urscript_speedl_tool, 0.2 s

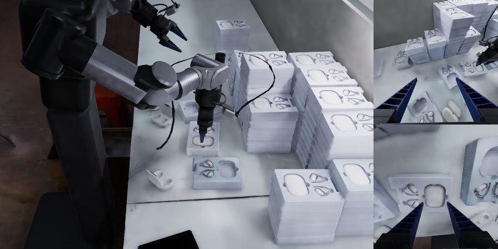R 58 871 1030, 0 100 1, -8 1 -100, 63. L -18 666 1370, 81 57 -17, -21 1 -98, 103. Camera 935, 0 62 78, 100 0 0

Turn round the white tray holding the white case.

speedl(in_tool([0.002, 0.044, 0.016, -0.01, 0.00, 0.09]), a=5) # right
rq_move(99) # right
speedl(in_tool([0.000, 0.000, 0.000, 0.00, 0.00, 0.00]), a=5) # left
rq_move(0) # left
